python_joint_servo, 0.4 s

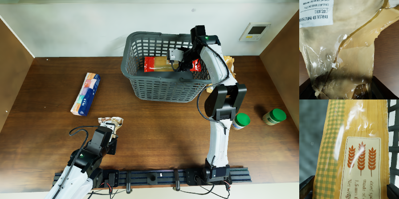R joints 5 135 135 -67 -22 -85, 542 -143 175, 34 41 -85, 92 2 38, 74. L joints -23 36 15 -40 -9 -12, 168 210 50, 50 -5 -86, -12 -99 -1, 54. Camera -18 27 802, 48 -2 -88, -2 -100 2
right.servo_j([0.091, 2.349, 2.354, -1.170, -0.380, -1.477])
right.gripper.move(0.074)
left.servo_j([-0.404, 0.622, 0.254, -0.699, -0.155, -0.213])
left.gripper.move(0.054)

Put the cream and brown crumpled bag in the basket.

right.servo_j([0.071, 2.491, 2.306, -1.082, -0.572, -1.553])
right.gripper.move(0.055)
left.servo_j([-0.408, 0.624, 0.297, -0.715, -0.162, -0.224])
left.gripper.move(0.043)
